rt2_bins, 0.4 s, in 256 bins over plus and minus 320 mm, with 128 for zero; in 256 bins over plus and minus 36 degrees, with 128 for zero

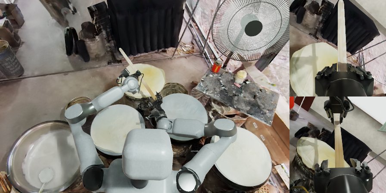R 617 -55 922, 94 25 -21, 33 -75 57, 66. L 765 67 996, 83 -6 -56, 33 -75 57, 26. Camera -127 -36 2014, 55 3 -83, 4 -100 -1

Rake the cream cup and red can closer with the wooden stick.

0 128 128 128 128 128 128 217 128 128 128 128 128 128 255
